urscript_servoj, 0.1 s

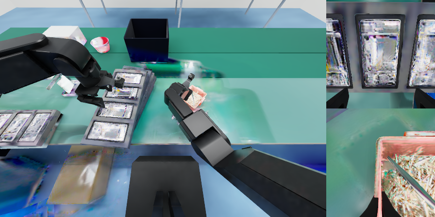R joints -27 -9 31 -63 -7 -73 48, 630 -123 56, 51 -44 -74, -66 -75 -1, 3. L joints 68 -58 -77 109 76 -45 -88, 454 249 244, 0 0 -100, -100 9 0, 76. Torso joints 60. Base. Camera 217 23 573, 49 0 -87, 0 -100 0
servoj([-0.4799, -0.1492, 0.5380, -1.0964, -0.1224, -1.2688, 0.8370]) # right
rq_move(247) # right
servoj([1.1899, -1.0040, -1.3465, 1.8976, 1.3246, -0.7822, -1.5294]) # left
rq_move(60) # left
set_torso([0.060])
set_base([0.000, 0.000, 0.0000])

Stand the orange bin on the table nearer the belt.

servoj([-0.4802, -0.1465, 0.5431, -1.1079, -0.1015, -1.2726, 0.8700]) # right
rq_move(255) # right
rq_move(61) # left
